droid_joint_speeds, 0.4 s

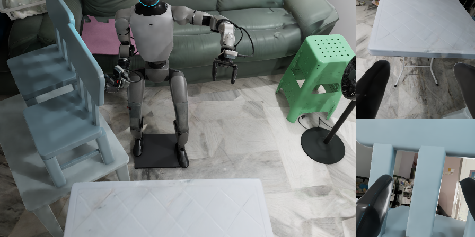R joints 1 -2 -11 28 -43 -48 -60, 272 -237 882, 63 -51 59, -70 -70 15, 71. L joints -60 78 -29 26 -89 48 -6, 418 291 1057, 91 -15 -39, -10 -99 13, 68. Camera 1338 34 2011, -61 5 -79, 4 100 3

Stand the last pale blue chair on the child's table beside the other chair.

done
